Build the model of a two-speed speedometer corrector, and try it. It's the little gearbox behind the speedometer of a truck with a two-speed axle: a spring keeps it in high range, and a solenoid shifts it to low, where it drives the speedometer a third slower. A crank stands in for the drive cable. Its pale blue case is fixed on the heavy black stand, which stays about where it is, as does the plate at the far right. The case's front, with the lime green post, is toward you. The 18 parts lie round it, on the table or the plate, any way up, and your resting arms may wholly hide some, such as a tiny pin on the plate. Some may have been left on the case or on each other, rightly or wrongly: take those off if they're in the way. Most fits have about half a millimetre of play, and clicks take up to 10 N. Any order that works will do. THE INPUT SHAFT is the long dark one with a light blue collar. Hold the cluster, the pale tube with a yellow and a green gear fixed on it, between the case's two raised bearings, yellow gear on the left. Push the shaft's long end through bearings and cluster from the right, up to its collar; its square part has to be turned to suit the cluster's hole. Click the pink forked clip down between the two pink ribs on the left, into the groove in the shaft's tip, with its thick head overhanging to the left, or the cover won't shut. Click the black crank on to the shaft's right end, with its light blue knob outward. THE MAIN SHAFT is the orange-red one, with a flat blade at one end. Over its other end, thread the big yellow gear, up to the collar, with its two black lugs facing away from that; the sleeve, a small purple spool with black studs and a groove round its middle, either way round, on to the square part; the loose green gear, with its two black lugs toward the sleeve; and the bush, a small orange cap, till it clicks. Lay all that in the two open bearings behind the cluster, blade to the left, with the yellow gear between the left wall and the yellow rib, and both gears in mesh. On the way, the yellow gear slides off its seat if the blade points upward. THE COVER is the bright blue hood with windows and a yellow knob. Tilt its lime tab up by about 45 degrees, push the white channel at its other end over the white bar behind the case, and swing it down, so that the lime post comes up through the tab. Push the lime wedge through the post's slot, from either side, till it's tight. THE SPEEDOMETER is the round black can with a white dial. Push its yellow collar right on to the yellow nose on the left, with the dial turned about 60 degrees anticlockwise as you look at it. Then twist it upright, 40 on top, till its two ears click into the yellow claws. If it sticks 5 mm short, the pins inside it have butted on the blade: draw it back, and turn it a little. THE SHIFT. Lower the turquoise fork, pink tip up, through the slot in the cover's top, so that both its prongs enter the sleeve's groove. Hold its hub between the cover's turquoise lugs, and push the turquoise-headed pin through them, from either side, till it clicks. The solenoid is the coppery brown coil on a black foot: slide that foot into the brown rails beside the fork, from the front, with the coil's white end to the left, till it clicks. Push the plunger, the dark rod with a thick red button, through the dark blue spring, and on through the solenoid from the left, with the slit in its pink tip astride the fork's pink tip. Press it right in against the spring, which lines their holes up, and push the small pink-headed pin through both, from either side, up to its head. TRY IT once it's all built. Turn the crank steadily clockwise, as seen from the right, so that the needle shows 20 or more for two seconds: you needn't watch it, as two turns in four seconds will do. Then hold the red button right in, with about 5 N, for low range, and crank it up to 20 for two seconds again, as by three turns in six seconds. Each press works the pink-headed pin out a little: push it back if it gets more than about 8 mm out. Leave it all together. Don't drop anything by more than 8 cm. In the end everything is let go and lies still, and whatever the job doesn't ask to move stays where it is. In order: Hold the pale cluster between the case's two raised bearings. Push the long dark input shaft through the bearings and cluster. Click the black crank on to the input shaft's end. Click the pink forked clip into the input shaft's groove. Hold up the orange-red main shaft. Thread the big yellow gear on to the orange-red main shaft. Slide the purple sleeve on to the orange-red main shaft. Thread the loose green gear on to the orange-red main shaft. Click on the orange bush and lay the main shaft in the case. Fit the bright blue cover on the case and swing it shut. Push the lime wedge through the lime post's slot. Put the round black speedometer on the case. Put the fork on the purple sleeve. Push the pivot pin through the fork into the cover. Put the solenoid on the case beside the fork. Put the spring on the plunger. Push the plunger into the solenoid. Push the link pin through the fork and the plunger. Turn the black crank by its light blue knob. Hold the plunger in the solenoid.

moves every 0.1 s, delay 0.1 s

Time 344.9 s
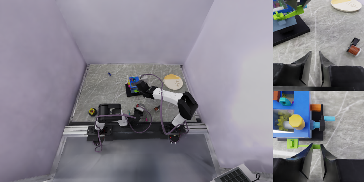C557 R514700391492564576599494516019 L516712356540509591592499460019

R505499506500497504490
R504498509500495508490
R500497508501495508490
R495496506502496505490
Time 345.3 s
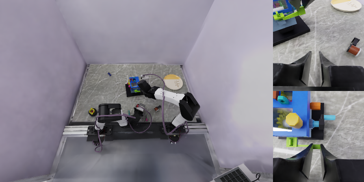C557 R515701391487566574598500518019 L516712356540509591592499460019

R491495505503497503490
R493495505503498502490
R495495506503499502490
R495495506503499502490
R495495506503499502490
R495495506503499502490
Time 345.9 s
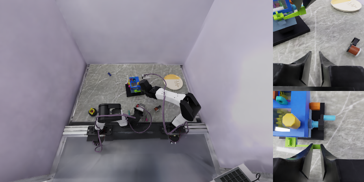C557 R515701391486565574598500519019 L516712356540509591592499460019

R495496506503499501490
R497497505
R499499503
hold
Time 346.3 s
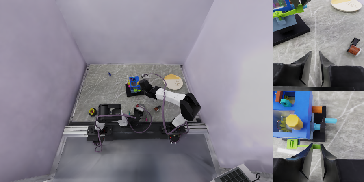C557 R514699393484563576598502520019 L516712356540509591592499460019

hold
R501502500
R501502500
R501502500
R501502500
R501502500
R501502500
R501502500
hold
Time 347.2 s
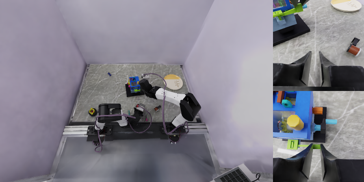C557 R513700393484563576598502520019 L516712356540509591592499460019

hold
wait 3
R499500500501500500490
R498499501502500500490
R497499502504501500490
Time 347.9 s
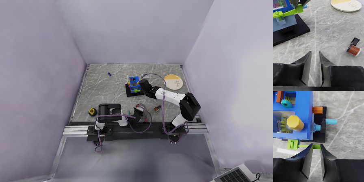C557 R514700393484563576598501520019 L516712356540509591592499460019

R495500502505501500490
R496500502505500500490
R497500502504500501490
R498501501
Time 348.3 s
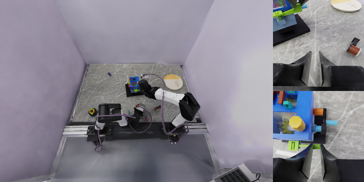C557 R513699393485561578598500519019 L516712356540509591592499460019

hold
hold
hold
hold
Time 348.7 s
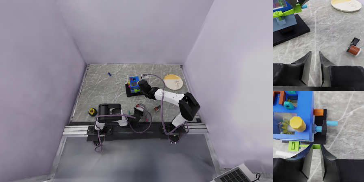C557 R512700393485560579598500519019 L516712356540509591592499460019

hold
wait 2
R498499500
R497499500
R494499499
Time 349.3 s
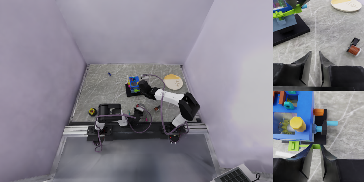C557 R512700393485560579598500519019 L516712356540509591592499460019

R491499499
R491499499
R489499499
R487499499
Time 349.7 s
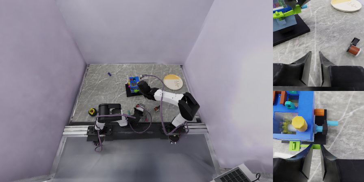C557 R512700393486559580598498519019 L516712356540509591592499460019

R486499499
R484500499498500503490
R481500499497499504490
R481501499497499505490
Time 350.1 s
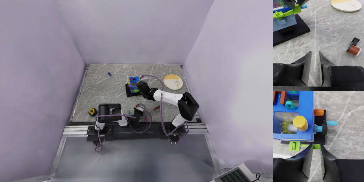C557 R512700393489558581598495517019 L516712356540509591592499460019

R478501499497499506490
R476501499497499507490
R476502499497498507490
R473502499497498508490
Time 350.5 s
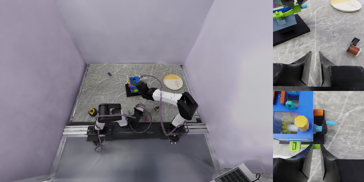C557 R512699393492558581598491516019 L516712356540509591592499460019

R470503498497497509490
R470503498497497510490
R500500500500500500490
R500500500
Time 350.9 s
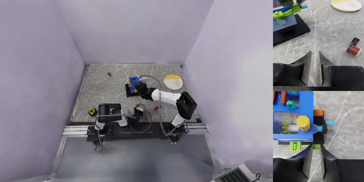C557 R510699392493557582598491515019 L516712356540509591592499460019

R503500500
R502500499
R502500499
R502501500497498504490
R501502502495497509490
R497502500495496509490
R493502498496497508490
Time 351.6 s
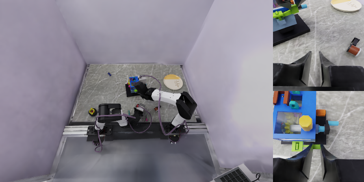C557 R510700393489558580598494517019 L516712356540509591592499460019

R491501497497498505490
R488500497497498504490
R486500497497498505490
R485500498497499505490
R483501497497499505490
R480500497498499504490
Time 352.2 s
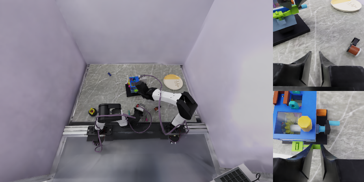C557 R510700393489559580598495517019 L516712356540509591592499460019

R478501497498499505490
R480501497497498505490
R485501498497499505490
R487500499497499504490
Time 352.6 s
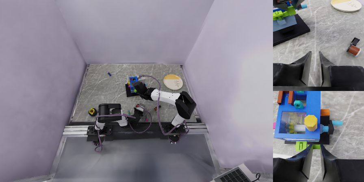C557 R507700392489558581598495517019 L516712356540509591592499460019

R487500499497498504490
R488500499497498504490
R488500499497498504490
R488500499497498504490
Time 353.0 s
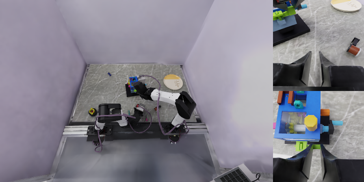C557 R507700392489558580598495517019 L516712356540509591592499460019

R488500499497498504490
R490500500497498505490
R493500501497498505490
R495500501497498505490
R498500501497498505490
R497500500497498505490
R494500499497498505490
R490500498497498504490
R489500498498498504490
R486500497498498504490
R485500498498498504490
R485500498498498504490
R486500499498498504490
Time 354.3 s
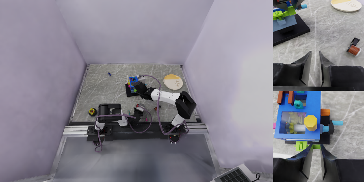C557 R507700392489559580598495517019 L516712356540509591592499460019

R486500499497498505490
R486501499497498505490
R486500499497498505490
R486500499497498505490
R486500499497498505490
R486500499497498505490
R486500499497498505490
R487500499497498505490
R488500500497498505490
R490500500497498505490
R492500501497498505490
R494500501497498505490
R496500500497498505490
R497500500497498505490
R499500500497498505490
R501500500497498504490
